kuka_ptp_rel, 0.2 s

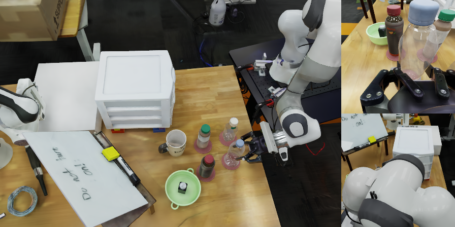R joints 57 29 -3 -129 -97 128 -27, 456 357 103, 85 -18 -50, -21 -98 1, 55. Camera 888 728 1255, -16 -49 -86, -95 32 0

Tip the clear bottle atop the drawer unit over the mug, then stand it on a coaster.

PTP_REL {A1 0.11, A2 -0.01, A3 0.02, A4 -0.02, A5 0.14, A6 -0.06, A7 0.00}
GRIP(14.5)
